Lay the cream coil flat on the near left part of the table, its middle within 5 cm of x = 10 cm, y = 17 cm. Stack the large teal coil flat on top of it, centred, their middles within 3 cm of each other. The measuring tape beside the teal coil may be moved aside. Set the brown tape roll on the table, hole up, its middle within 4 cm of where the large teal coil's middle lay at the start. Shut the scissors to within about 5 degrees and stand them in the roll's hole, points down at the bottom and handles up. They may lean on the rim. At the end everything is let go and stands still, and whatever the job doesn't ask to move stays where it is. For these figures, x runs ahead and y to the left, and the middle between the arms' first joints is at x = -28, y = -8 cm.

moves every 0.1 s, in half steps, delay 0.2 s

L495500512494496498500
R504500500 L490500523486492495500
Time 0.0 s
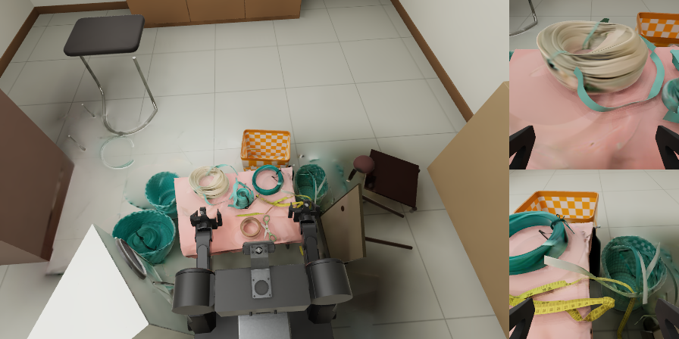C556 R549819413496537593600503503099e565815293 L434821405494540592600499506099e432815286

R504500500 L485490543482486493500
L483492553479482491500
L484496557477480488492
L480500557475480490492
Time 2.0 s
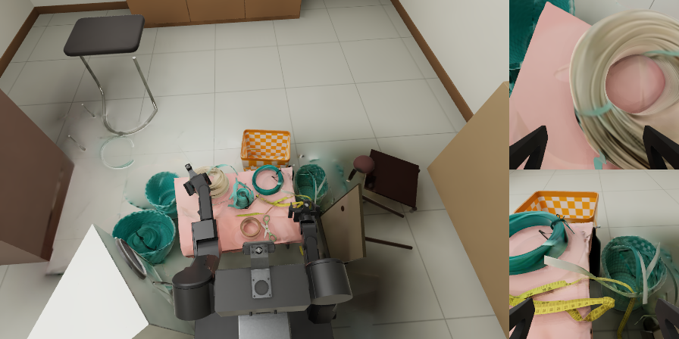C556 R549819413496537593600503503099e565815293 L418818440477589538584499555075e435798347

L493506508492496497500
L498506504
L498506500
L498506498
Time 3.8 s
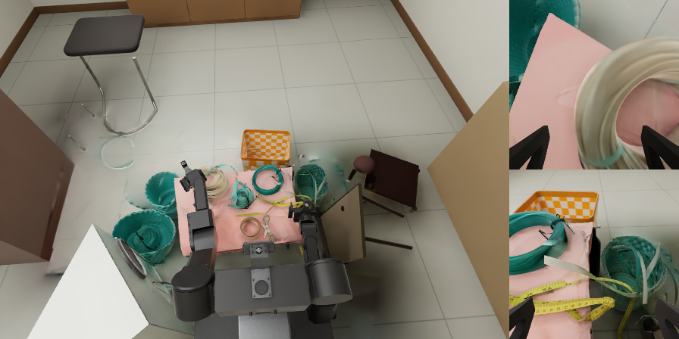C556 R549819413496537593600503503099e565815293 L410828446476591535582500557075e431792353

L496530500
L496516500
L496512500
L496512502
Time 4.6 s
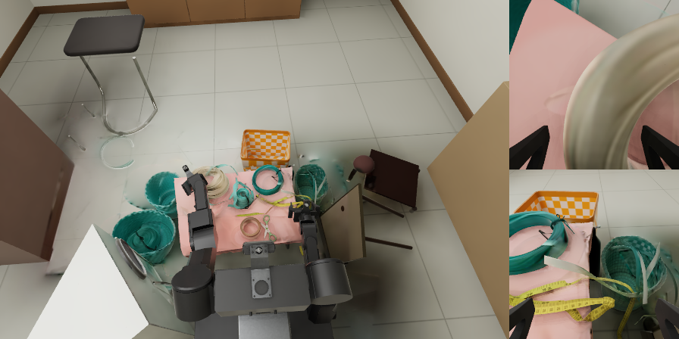C556 R549819413496537593600503503099e565815293 L410835446477591534582500557075e431791354

L498508500500500500460
L498502500500500500460
L496502498500500500460
L498504498500502500460
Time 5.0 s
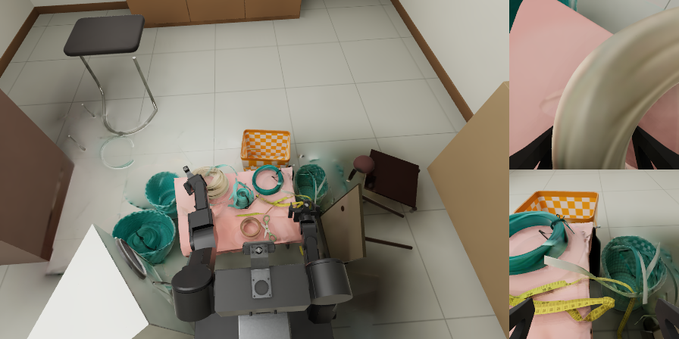C556 R549819413496537593600503503099e565815293 L410837447477591534582500557045e431791354

L498502498500500500460
L496502498500500500460
hold
hold
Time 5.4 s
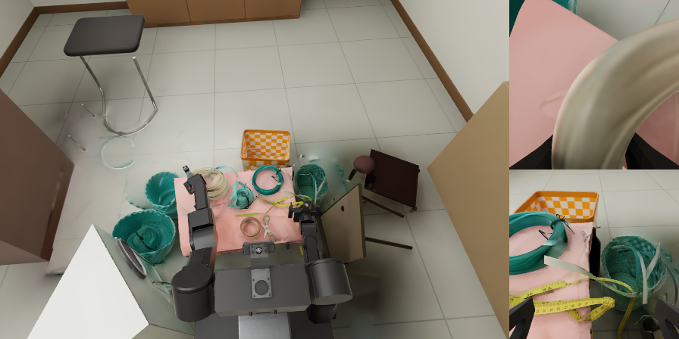C556 R549819413496537593600503503099e565815293 L410837447478592533582499557045e431792353

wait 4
L498474498
L498448498
L497406508
L499372518508500505490
L496388532516500507490
L496426532516500505490
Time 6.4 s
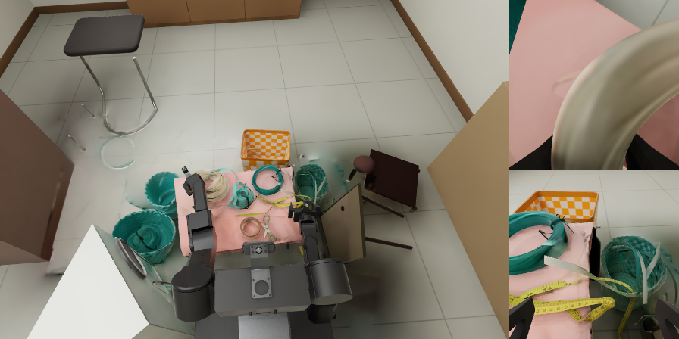C556 R549819413496537593600503503099e565815293 L410830442479594527582501557045e430792353

L501464516508502503490
L503478512
L501476512
L501476512
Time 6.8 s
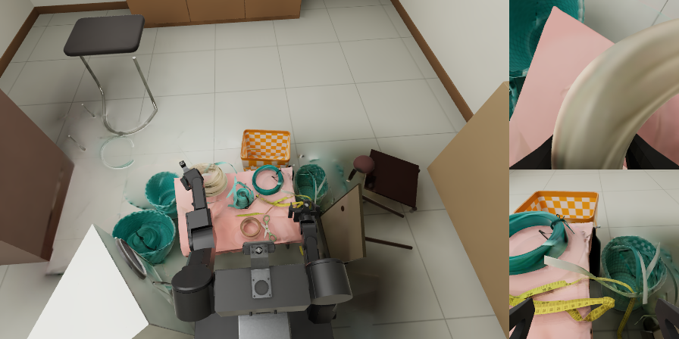C556 R549819413496537593600503503099e565815293 L409823445478592531582500557045e430791354

L503478512
L501482510
L501486508
L502490506
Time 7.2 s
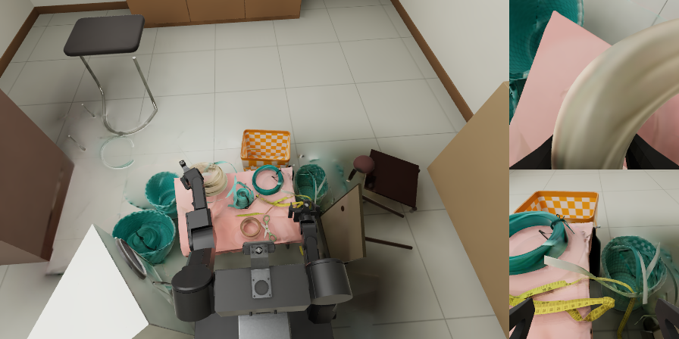C556 R549819413496537593600503503099e565815293 L409822446478592533582500557045e430791354

L502496502
hold
hold
hold
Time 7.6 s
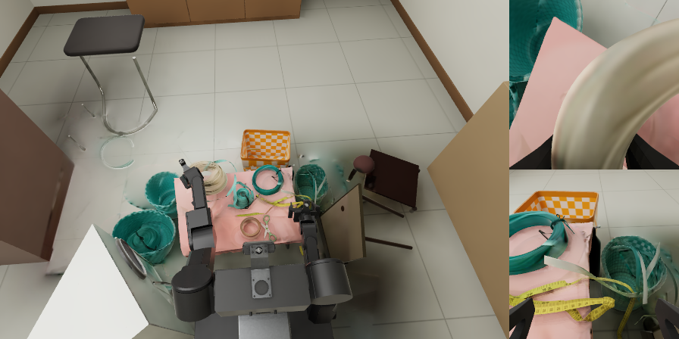C556 R549819413496537593600503503099e565815293 L409820446477591534582499557045e430791353

hold
L504506496e502504496
L505514488500508496490e501512486
L508526474499516492490e498528468
L505542454499520488490e495542450
L496550438501524488490e492552431
L487548423501526490490e489556417
L479536414502528494490e488554411
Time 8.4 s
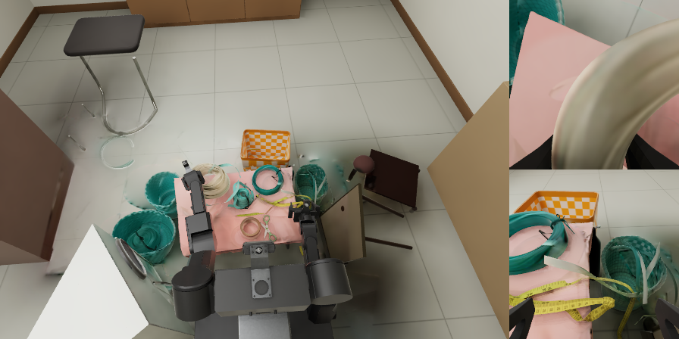C556 R549819413496537593600503503099e565815293 L414826439491592538593494537045e430798344

L478522408506530498490e488550407
L476510404510530501490e490546401
L473508398508528505490e490540401
L473504398508526507490e490532405
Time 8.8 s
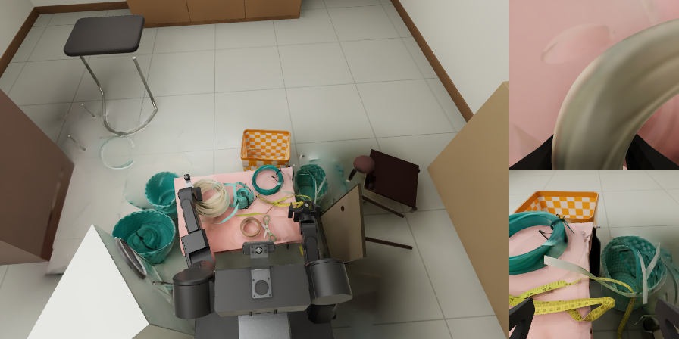C556 R549819413496537593600503503099e565815293 L414831424502591542599492513045e429806329

L474498408507524509490e492524413
L475496418505520510490e493518427
L478496436503514508490e494512443
L481498459502506506490e494506464
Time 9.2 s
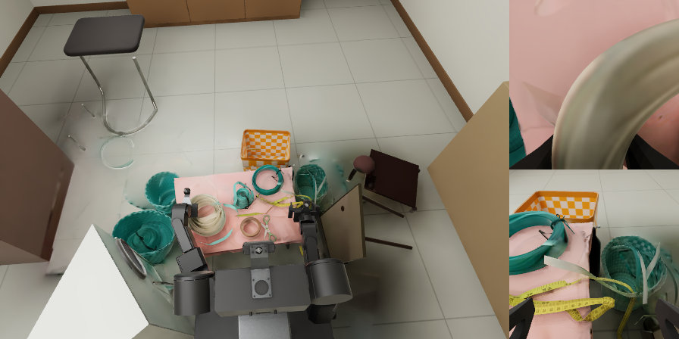C556 R549819413496537593600503503099e565815293 L412831406506589545600498490045e428812314

L485502479e495502482
L489504489
L489506489
L491508489
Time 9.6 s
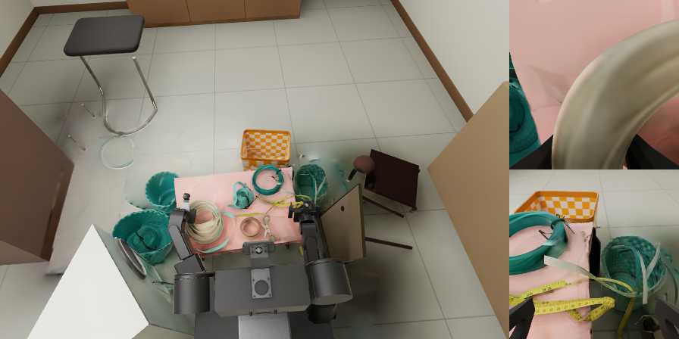C556 R549819413496537593600503503099e565815293 L411830403505589545599501488045e427813309

L489508489
L491506491
L494504494
L498504496
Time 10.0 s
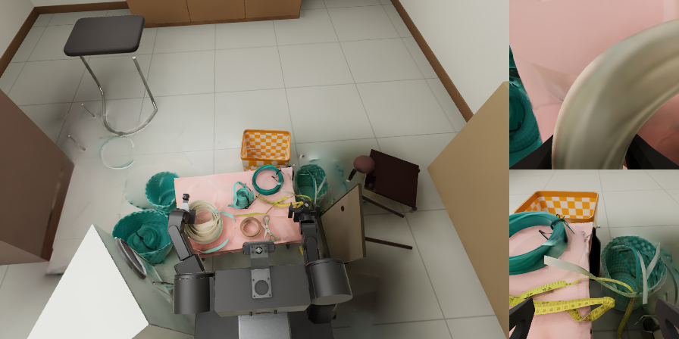C556 R549819413496537593600503503099e565815293 L410830402505589545599501489045e427813309

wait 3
L500512500496500500490
L500522500494500500490
L500528500492500499490
L502528500490500501490
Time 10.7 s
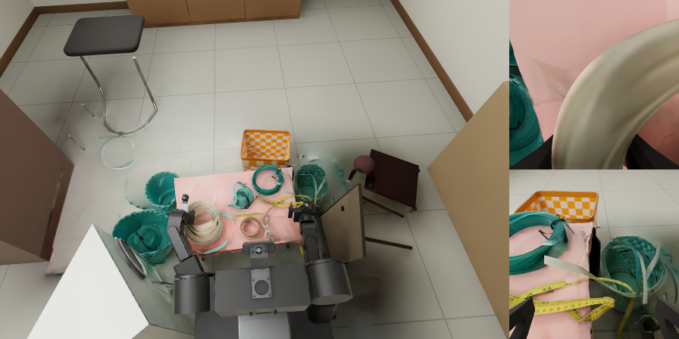C556 R549819413496537593600503503099e565815293 L409832402505590544599500489045e427813308

L502520500492500501490e482496499
L506516504e478494497
L506518502
L506526496
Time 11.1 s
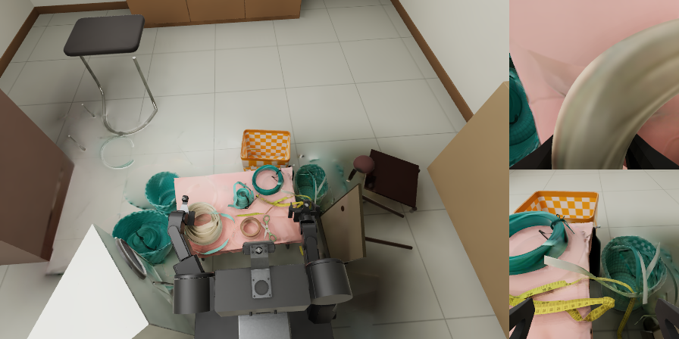C556 R549819413496537593600503503099e565815293 L408834402504591542600500490045e425812308

L508524497
L508518497496502500520
L506512498496502500520
L506512498496502500518
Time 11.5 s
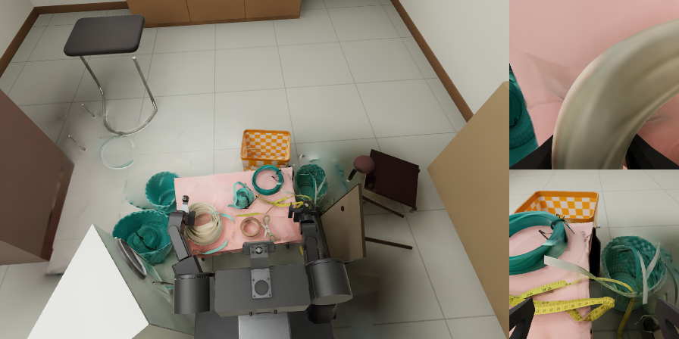C556 R549819413496537593600503503099e565815293 L409836402504591542600500490045e424812308

L506512498
L506510498
L502510498
L502508498
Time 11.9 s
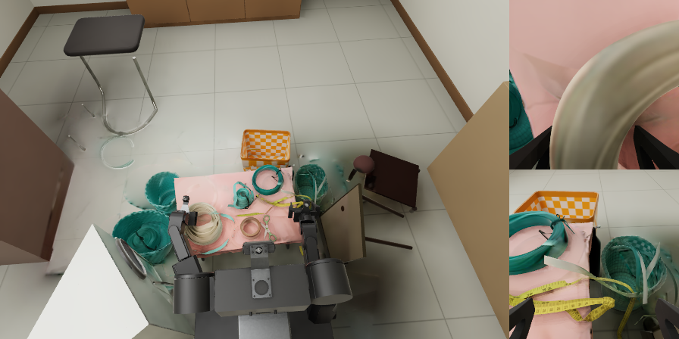C556 R549819413496537593600503503099e565815293 L409836402505591542599500489062e424812308

L502504498
hold
hold
hold
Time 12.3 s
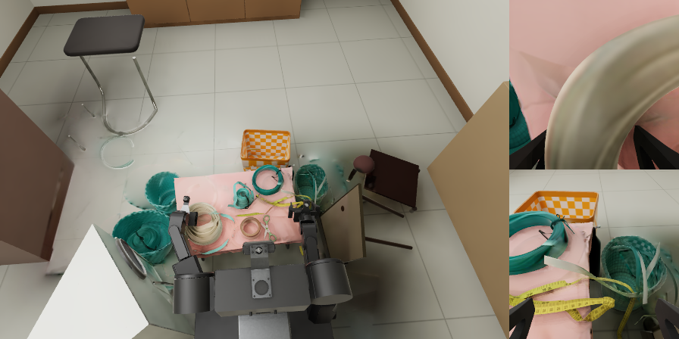C556 R549819413496537593600503503099e565815293 L409837402505591541599500489062e424812307

L500478500508500501500
L498456500518498499500
L496428506526494498500
L494416504528492498500
L496424506526494500500e495500484
L501428512526492500500e499500492
L501430516526492502500
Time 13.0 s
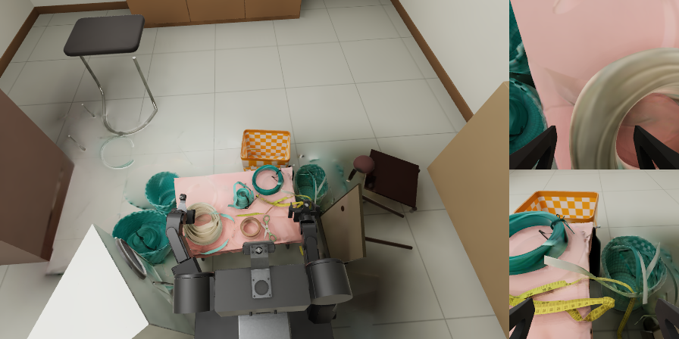C556 R549819413496537593600503503099e565815293 L408823404504583556600500493062e424812306

L500424524526492502500
R491502515494500500500 L502422528526492502500
R484506531488498499500 L504418538528490502500
R479500545488498499500 L505418540528490500500
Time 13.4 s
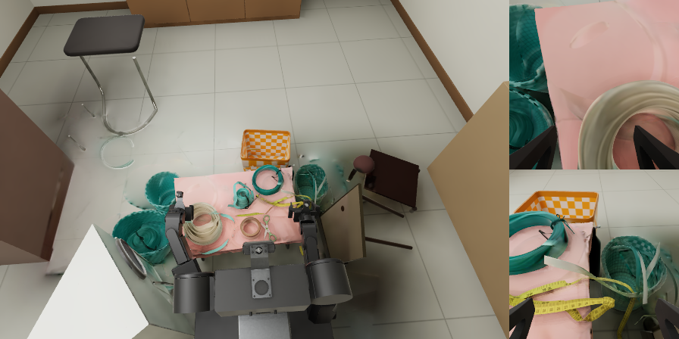C556 R549820413496541591600502503099e565815296 L407811408498573568600503499062e425812308

R468500558484498499487 L506420538528490498500e512496531
R460508566478498499487 L504422536526488500500e512496531
R455506573478496499494 L508424535526490504500
R457506571478496499493 L514420537528492500500
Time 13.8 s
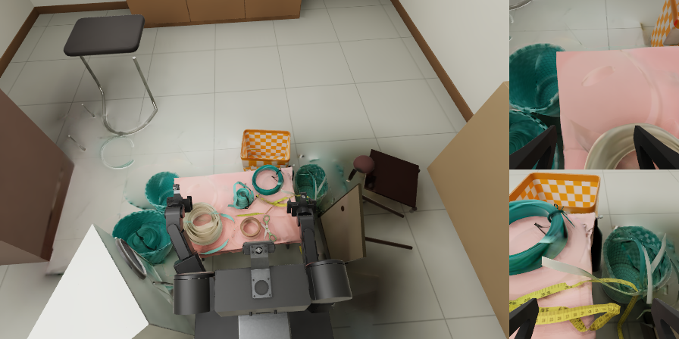C556 R544821424496553585600501504086e563815309 L405798415490561579600504509062e427812314

R459512570476496498492 L516422537526494498500
R455514569474496498500 L512422537526492500500
R469508546484498499500 L513446523518496499500
R469506544486498499492 L517450521516498499500
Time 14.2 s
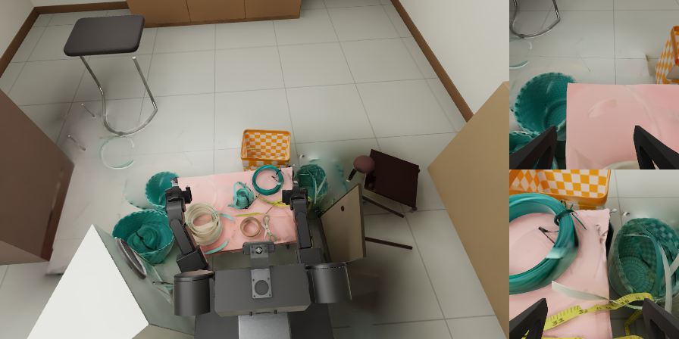C556 R539822435496566575600500506078e559813324 L405786422485549586599503516063e429811319

R471516542480498499492e496474566 L511448523518494499500
R465512552482496499500e495468576 L512442527520494499500
R473498548488496497500 L515450523516496499500
R486508529488500499500 L513468513510498499500
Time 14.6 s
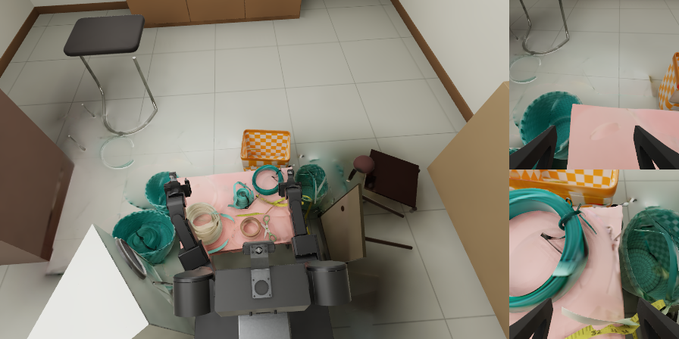C556 R533823444495573568600500507069e557809336 L405777426480539590598503520063e430809324

R487514519490498499496 L513474511510500499500
R481508519492498499500 L511474511510500499500
R481502521492498499500 L511476511508498497500
R481498521494498500500e502480532 L511476511508498497500
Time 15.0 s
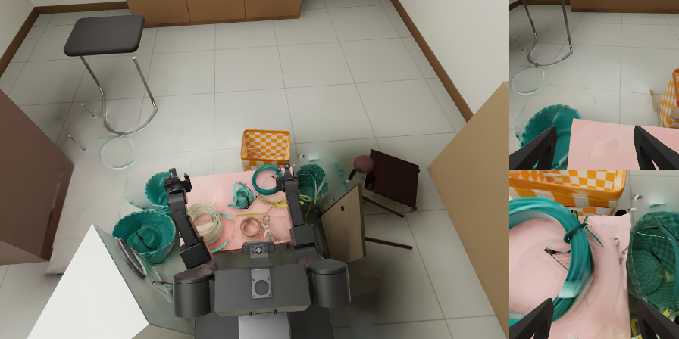C556 R532825448496577563600500507066e556805344 L405773428479534591598502522063e432808327

R485500517494498500500e506482528 L513480511506500498500
R489504515494496498500 L511482509506500498500
R501504516494500498500 L511482511506500496500
R501502514 L511488509506500496500
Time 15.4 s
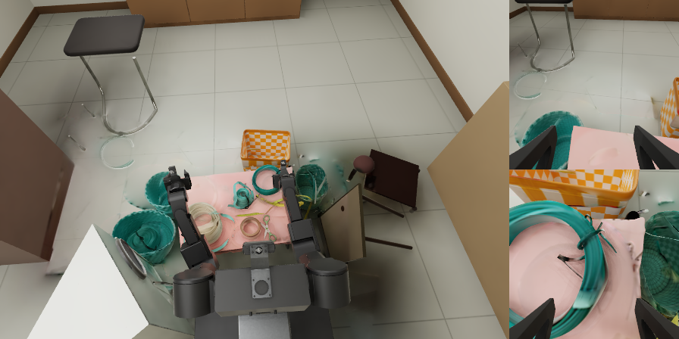C556 R528825451495580560600500508066e555802349 L405769430477531592597502524063e432808330

R499498510 L512492507
R498500504 L510500505e500500500
R498498504 L510500503e500500500
L510502503
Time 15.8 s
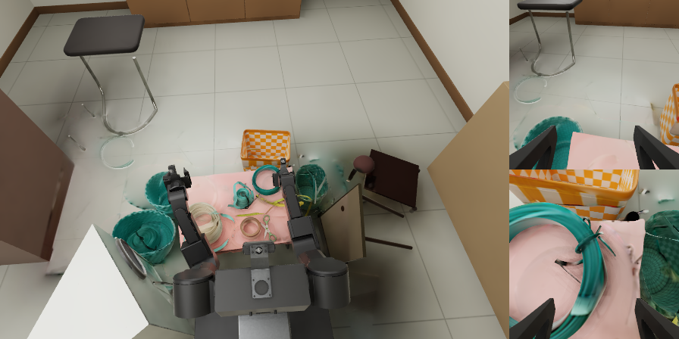C556 R528825452495581559600500508066e555801351 L406767431476529593597500525063e433807330

R498498504 L504500500
hold
hold
hold
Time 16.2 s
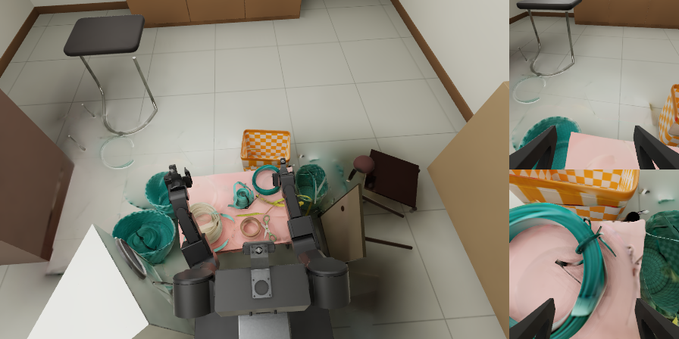C556 R528825453495581559600500508066e555800352 L406767431477529593597500524063e433807330

hold
R497524516500500500494
R492546530500500500494
R493548522
R491546513494498502500
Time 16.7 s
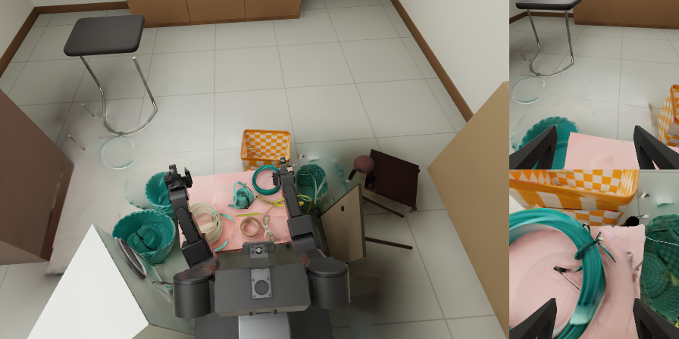C556 R529828457496580560600499508060e555799353 L407767431477529593597500524063e433807330

R487540515
R493536514
R491530509
R490526507
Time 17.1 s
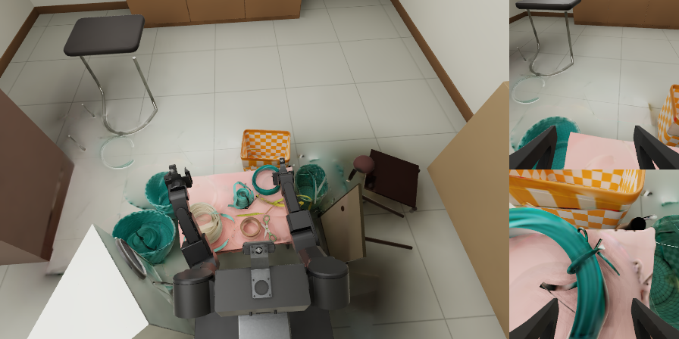C556 R528835460496581559600499508060e554796357 L407767431477529593597500524063e433807330

R492522505e503486516
R492518505e505486514
R500514506
R510516507
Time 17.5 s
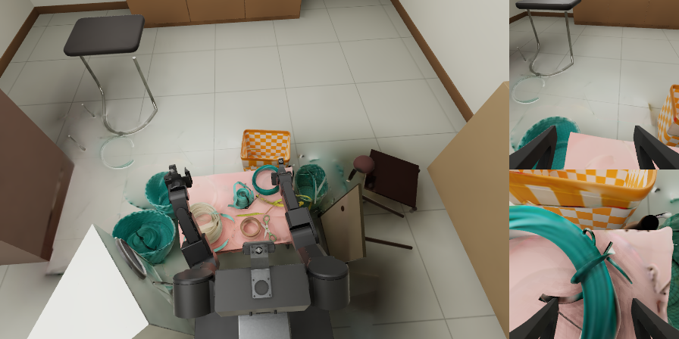C556 R525839462493581559600501510060e553794360 L407767431477529593597500524063e433807330

R508516507
R506514502
R504506500498500500460
R502502500498500500460
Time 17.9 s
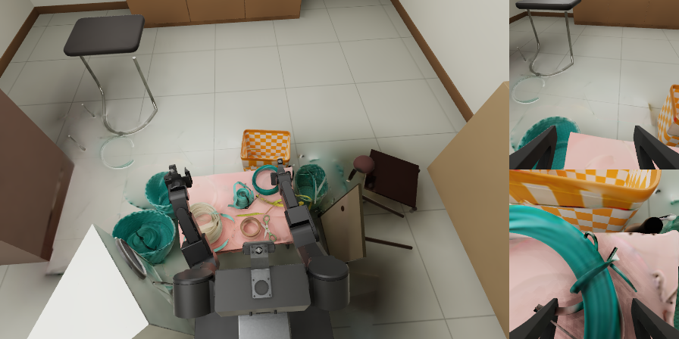C556 R526841463495581558600500509052e553792362 L407767431477529593597500524063e433807330

R502500500500500500460
R502504498500500500471
R502506496498500500473
R502504496500500500473
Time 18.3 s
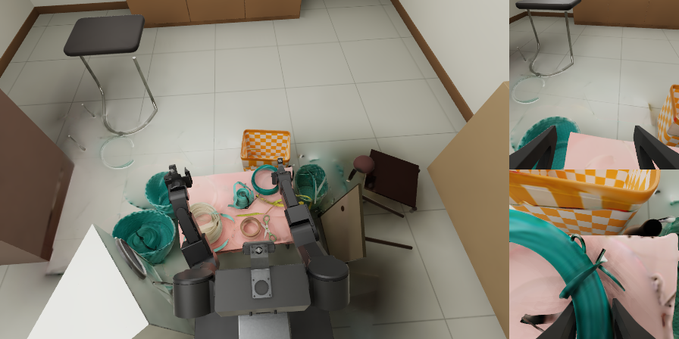C556 R526841464495581558600500509028e553792362 L407767431477529593597500524063e433807330

R502504496500500500473
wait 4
R502476498
R500448500
R497406508
R493376514508498501490
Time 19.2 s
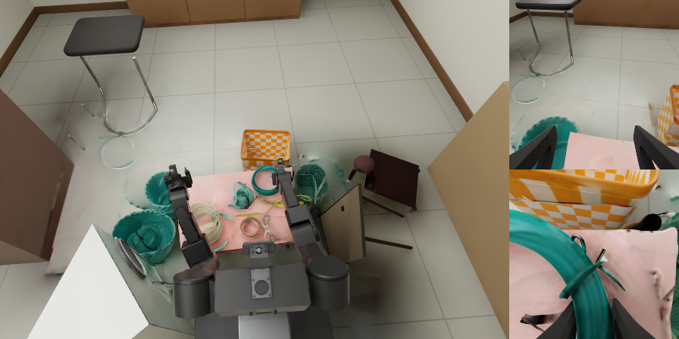C556 R527839461495583555600500509028e554792362 L407767431477529593597500524063e433807330

R493406518512498501490
R497448518510500501490
R499480510
R499484510
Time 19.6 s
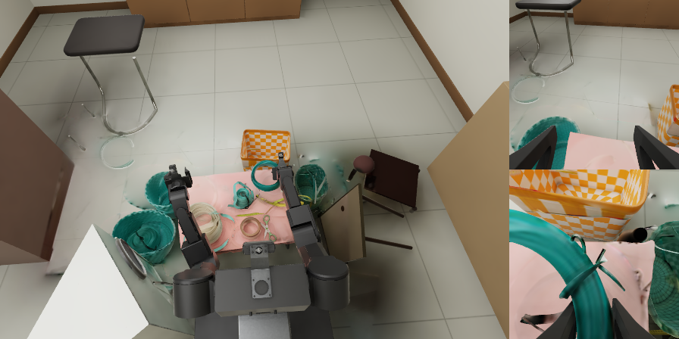C556 R526826462494582557600501509028e555793361 L407767431477529593597500524063e433807330

R499482510
R499482510
R499484510
R497486508
R498494504
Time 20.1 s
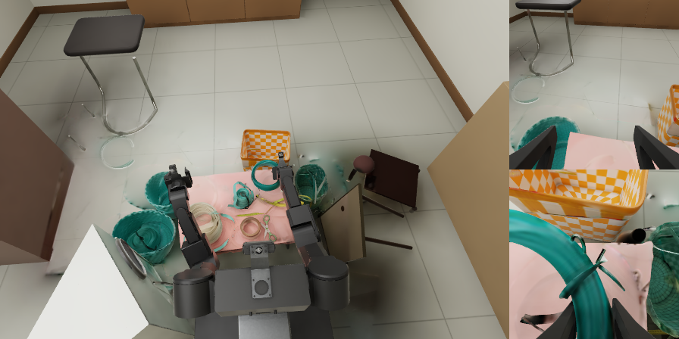C556 R526825463494582557600501509028e555792361 L407767431477529593597500524063e433807330

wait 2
R490496499502498500490e498500500
R468488500504494500490e494496506
R436474500506488500490e489490511
R400458498508482503490e481484519
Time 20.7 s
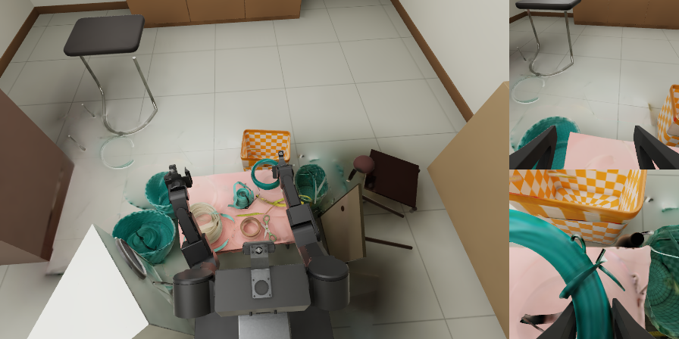C556 R524824463494581558599500511028e554791363 L407767431477529593597500524063e433807330

R366444491510476503490e472478524
R337440477510470503490e464474526
R324444461510466501490e460472527
R321452442510464501490e458470525
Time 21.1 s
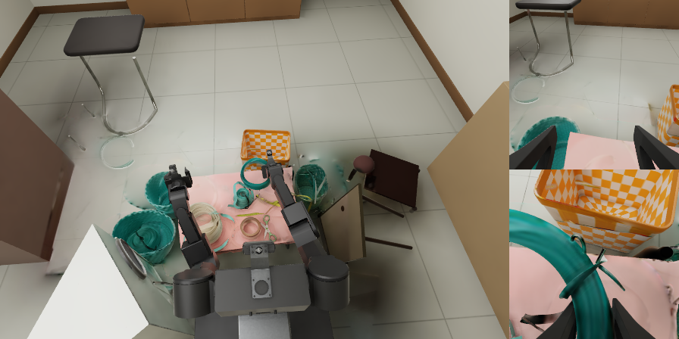C556 R504816461486579560597500523028e551788366 L407767431477529593597500524063e433807330

R321460424508462499490e456468525
R324470408504460496490e452466525
R332480395502460494490e448464523
R351492386503462492490e449464521
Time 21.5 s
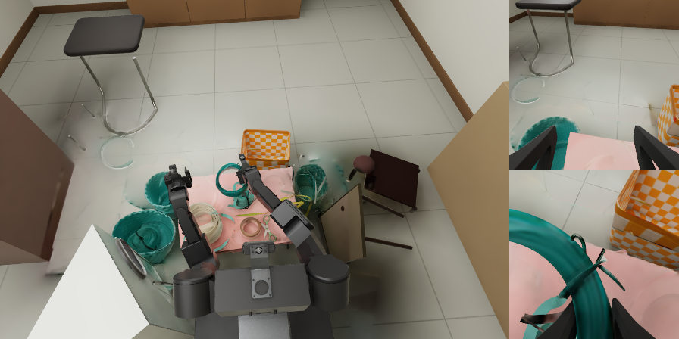C556 R467810445471577557588498548028e542781372 L407767431477529593597500524063e433807330

R372508379501464490490e453468515
R395518383499466488490e455470511
R415522388499468488490e459472509
R436522402499474488490e463476508
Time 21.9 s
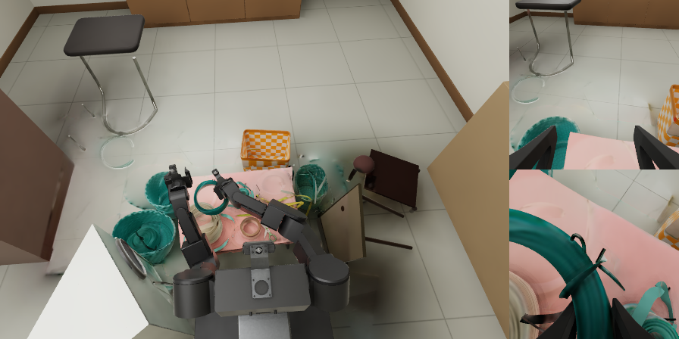C556 R446812426465580549576494564028e535775375 L407767431477529593597500524063e433807330

R455524417499480488490e470482504
R468518436499484492490e476486502
R479510459498488496490e484492501
R487500481e492496499
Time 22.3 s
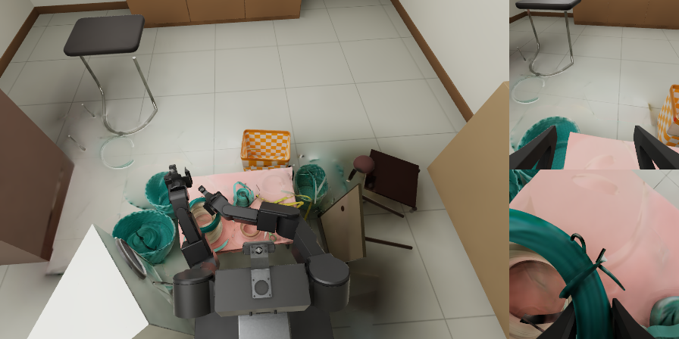C556 R438817410465583543566489574028e530771376 L407767431477529593597500524063e433807330

R491498489
R491496491
R491496489
R491498489
R491498491
R493498491
R494500494
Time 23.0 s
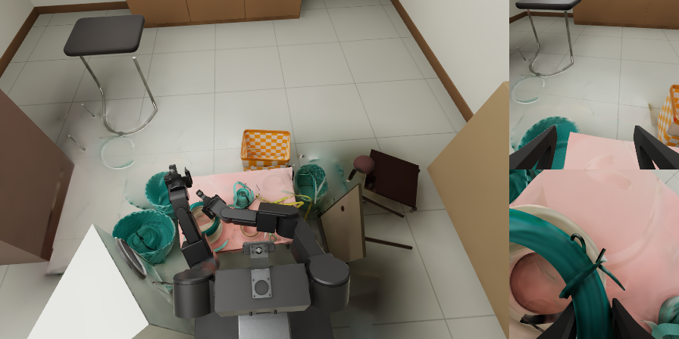C556 R437817408465583543565488575028e528770376 L407767431477529593597500524063e433807330

R496500496
hold
hold
hold
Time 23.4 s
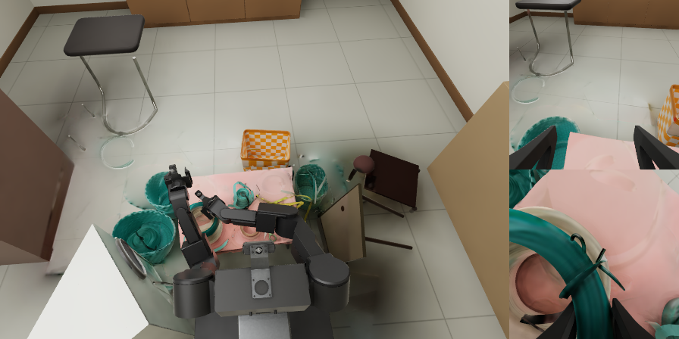C556 R436817408465583542564489576028e528770376 L407767431477529593597500524063e433807330

R498510500498500504490
R496518500496502506490
R500526502496504504490
R502532500494504504490
R504528500494504504490
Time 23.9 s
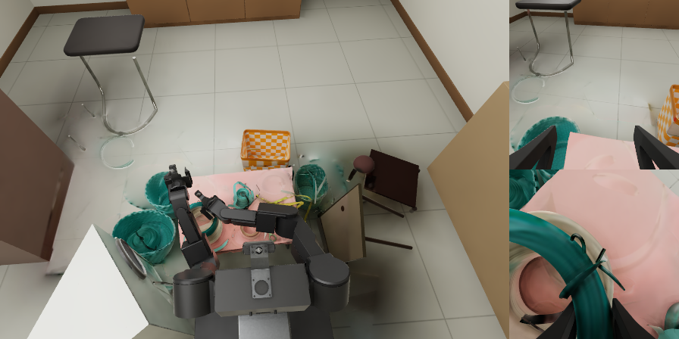C556 R435818408462582542564490576028e528771376 L407767431477529593597500524063e433807330

R506524502
R508526505
R508528503
R508524501496504498529
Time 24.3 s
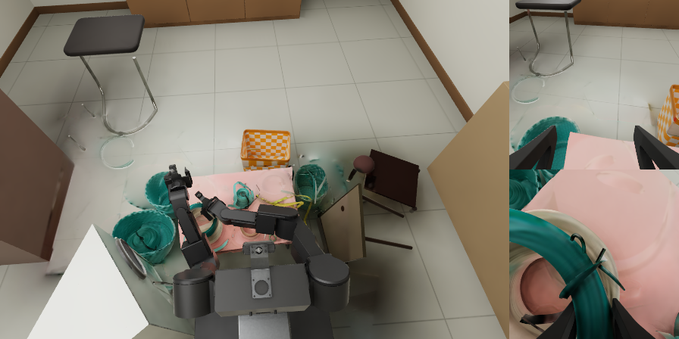C556 R434821408460582542564492576028e528773375 L407767431477529593597500524063e433807330

R506518500496502498529
R504514500498502498525
R508514503498504498506
R510516503
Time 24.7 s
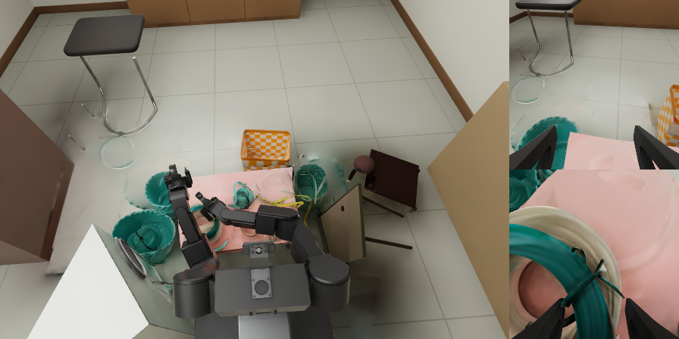C556 R434821407460582541564493577055e528773375 L407767431477529593597500524063e433807330

R508516505
R508514503
R506510500
R502504498
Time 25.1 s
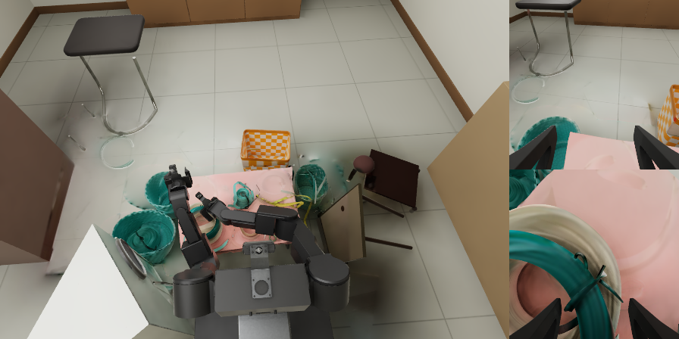C556 R435823408461583541564493576055e528773374 L407767431477529593597500524063e433807330

hold
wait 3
R504478500
R506456500
R518434495498500502500
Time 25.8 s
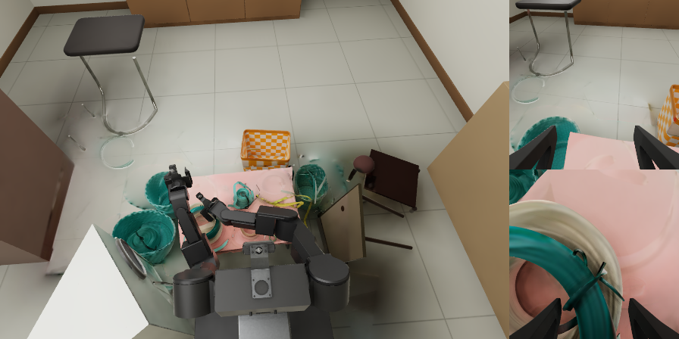C556 R435823406463584539565494575055e529773375 L407767431477529593597500524063e433807330

R540426497498504500500
R560444498496506498500
R565466488494506498500
R563478486494506498500
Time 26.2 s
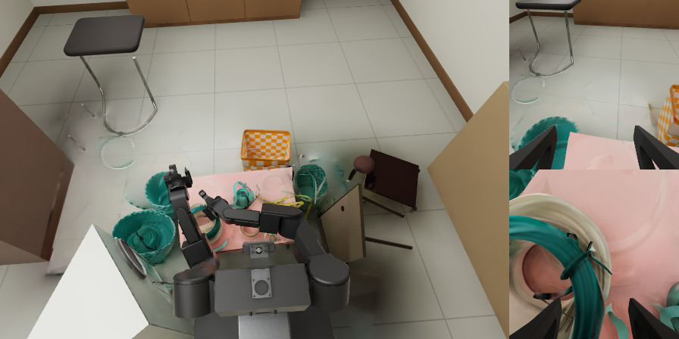C556 R443815405467587537569496573055e534772377 L407767431477529593597500524063e433807330

R563482484492504495500
R565486482492506495500e555480516
R567486484492506497500e557476516
R571486487496502494500
